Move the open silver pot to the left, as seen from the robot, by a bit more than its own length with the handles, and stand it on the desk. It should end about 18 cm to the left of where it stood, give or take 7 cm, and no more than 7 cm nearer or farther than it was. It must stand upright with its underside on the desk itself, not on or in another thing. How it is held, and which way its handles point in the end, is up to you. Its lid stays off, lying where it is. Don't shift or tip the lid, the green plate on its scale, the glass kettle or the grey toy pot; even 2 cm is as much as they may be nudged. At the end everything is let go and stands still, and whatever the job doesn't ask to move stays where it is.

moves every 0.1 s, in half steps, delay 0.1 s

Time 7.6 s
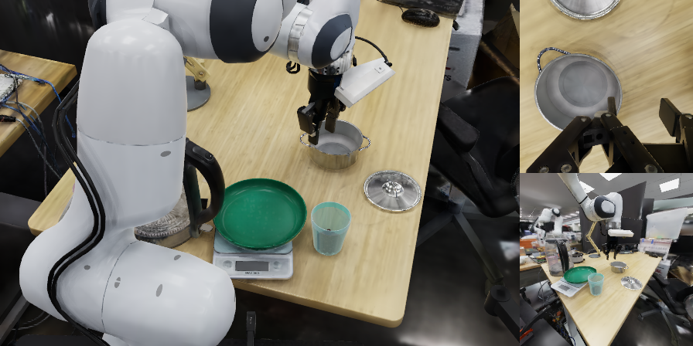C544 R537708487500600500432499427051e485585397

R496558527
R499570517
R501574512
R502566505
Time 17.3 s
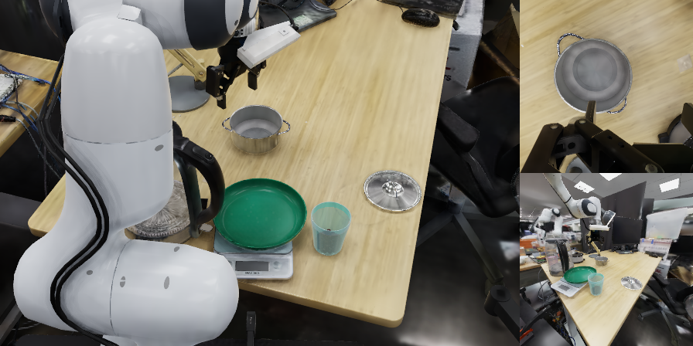C544 R494700505500600500432500427088e474583398

R498492490
R499496493
R498500495
R497504497
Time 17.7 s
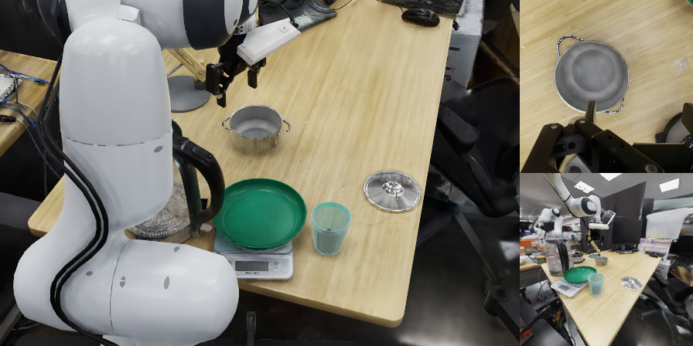C544 R494698504500600500432500426088e474583397

R498504499
hold
hold
hold
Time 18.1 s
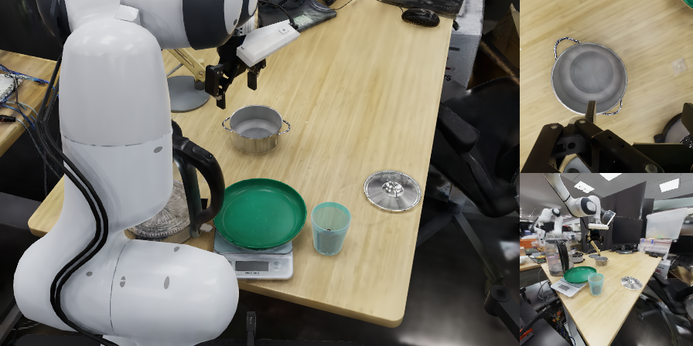C544 R494698503500600499432499427088e474583397

hold
hold
hold
hold
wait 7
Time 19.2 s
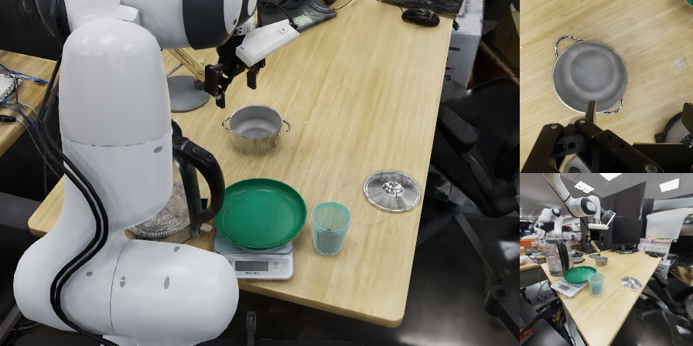C544 R493698504500600500432500427088e474583397

hold
hold
hold
hold
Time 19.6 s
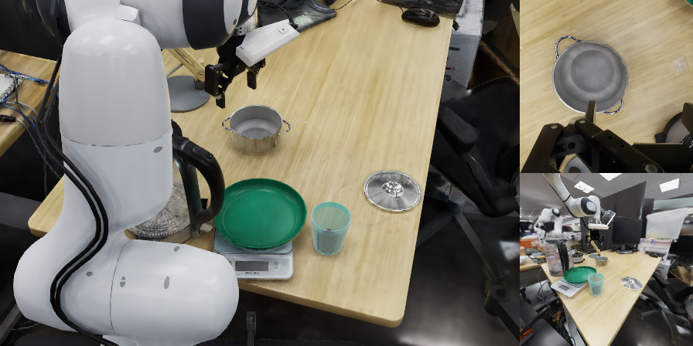C544 R493698504500600500432500427088e474583397

done
